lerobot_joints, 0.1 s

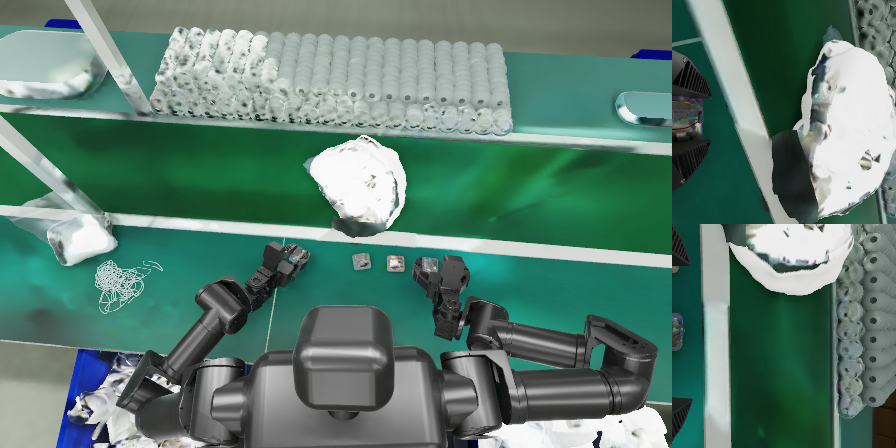R joints 1 -91 39 -153 -81 -10 -68, 373 -280 130, 84 -12 -53, -14 -99 0, 94. L joints -1 47 -20 -132 49 45 13, 449 117 38, 71 -47 -53, -55 -83 0, 35. Camera -46 7 1196, 45 0 -89, -3 -100 -1
{"right_j1.pos": 1.5, "right_j2.pos": -91.0, "right_j3.pos": 38.9, "right_j4.pos": -152.7, "right_j5.pos": -81.3, "right_j6.pos": -10.4, "right_j7.pos": -68.2, "right_grip.pos": 100, "left_j1.pos": -0.7, "left_j2.pos": 46.9, "left_j3.pos": -20.2, "left_j4.pos": -131.6, "left_j5.pos": 48.8, "left_j6.pos": 44.6, "left_j7.pos": 12.9, "left_grip.pos": 37}

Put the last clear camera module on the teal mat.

{"right_j1.pos": 1.5, "right_j2.pos": -91.0, "right_j3.pos": 38.9, "right_j4.pos": -152.7, "right_j5.pos": -81.3, "right_j6.pos": -10.4, "right_j7.pos": -68.2, "right_grip.pos": 100, "left_j1.pos": -0.5, "left_j2.pos": 46.8, "left_j3.pos": -20.9, "left_j4.pos": -131.1, "left_j5.pos": 47.8, "left_j6.pos": 43.8, "left_j7.pos": 12.5, "left_grip.pos": 0}
